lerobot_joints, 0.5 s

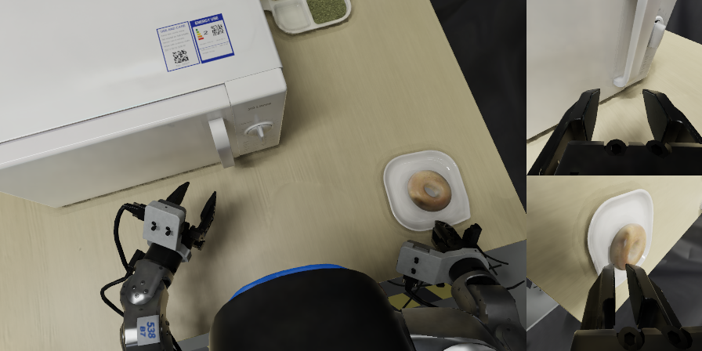R joints 60 -34 -12 -49 -43 16 22, 104 -279 68, 64 -19 -75, 71 -22 67, 11. L joints 4 20 9 -53 -17 54 -26, 252 88 122, 77 -56 -31, -57 -82 6, 43. Camera 109 22 708, 24 -6 -97, -26 -97 0
{"right_j1.pos": 60.1, "right_j2.pos": -34.2, "right_j3.pos": -12.3, "right_j4.pos": -49.5, "right_j5.pos": -42.6, "right_j6.pos": 15.6, "right_j7.pos": 21.5, "right_grip.pos": 14, "left_j1.pos": 3.5, "left_j2.pos": 20.4, "left_j3.pos": 8.6, "left_j4.pos": -52.9, "left_j5.pos": -16.9, "left_j6.pos": 53.8, "left_j7.pos": -26.1, "left_grip.pos": 52}

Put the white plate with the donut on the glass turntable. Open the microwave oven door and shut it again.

{"right_j1.pos": 62.0, "right_j2.pos": -30.6, "right_j3.pos": -8.8, "right_j4.pos": -47.0, "right_j5.pos": -52.2, "right_j6.pos": 11.7, "right_j7.pos": 17.7, "right_grip.pos": 14, "left_j1.pos": 4.2, "left_j2.pos": 18.0, "left_j3.pos": 0.4, "left_j4.pos": -51.5, "left_j5.pos": -12.2, "left_j6.pos": 47.8, "left_j7.pos": -20.3, "left_grip.pos": 51}
